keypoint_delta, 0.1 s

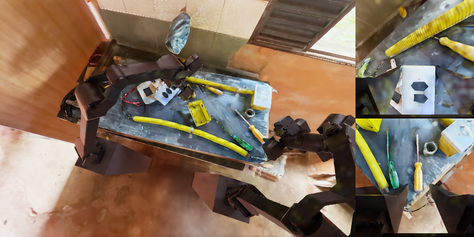R 369 572 126, -22 92 33, 83 0 55, 46. L -22 609 389, -9 91 40, 73 33 -59, 70. Camera 645, 0 94 34, 100 0 0

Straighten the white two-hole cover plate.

R500500500504500502496500497 L500498501462485530525507482
